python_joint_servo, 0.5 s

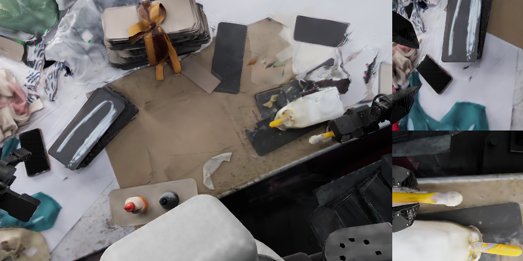R joints -60 -98 95 -96 -3 -10 51, 253 -534 87, -1 13 -99, 100 7 0, 19. L joints -8 107 -30 -125 -22 -3 -46, 386 414 206, 32 5 -95, -65 74 -18, 65. Camera 174 -42 1023, 22 -6 -97, -26 -96 0
right.servo_j([-1.049, -1.705, 1.656, -1.680, -0.057, -0.180, 0.898])
right.gripper.move(0.019)
left.servo_j([-0.139, 1.869, -0.520, -2.187, -0.379, -0.046, -0.804])
left.gripper.move(0.065)

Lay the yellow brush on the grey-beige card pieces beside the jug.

right.servo_j([-1.032, -1.650, 1.684, -1.524, -0.096, -0.245, 0.860])
right.gripper.move(0.000)
